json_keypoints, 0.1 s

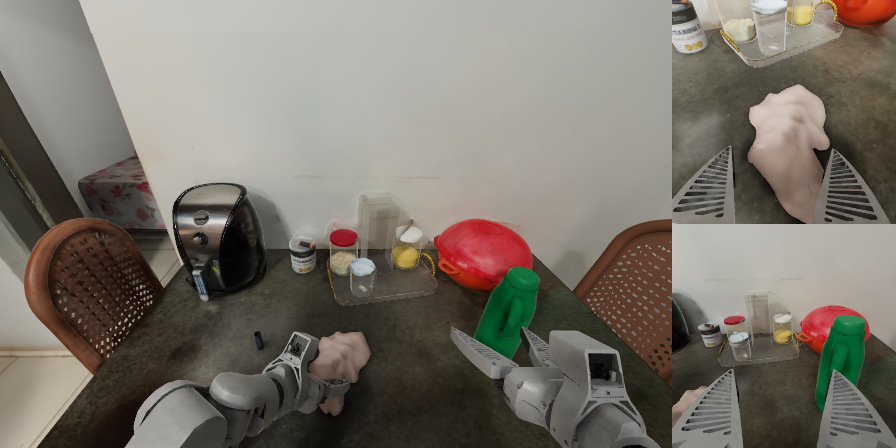R 211 -255 235, 93 2 -38, 1 -100 -3, 119. L 267 58 32, 60 -32 -73, -47 -88 0, 119. Base. Camera -116 26 662, 87 0 -50, 0 -100 -1
{"right": {"points": [100.3, -256.9, 280.3, 211.0, -185.5, 236.9, 211.8, -324.7, 233.3]}, "left": {"points": [194.5, 96.5, 119.6, 234.0, -3.8, 32.3, 299.6, 118.8, 32.0]}, "base": [0.0, 0.0, 0.000]}

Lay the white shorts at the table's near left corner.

{"right": {"points": [100.4, -256.9, 280.4, 211.1, -185.6, 236.9, 211.9, -324.7, 233.3]}, "left": {"points": [194.8, 96.6, 115.3, 234.4, -3.6, 28.1, 299.9, 118.9, 27.7]}, "base": [-0.2, 0.0, 0.000]}
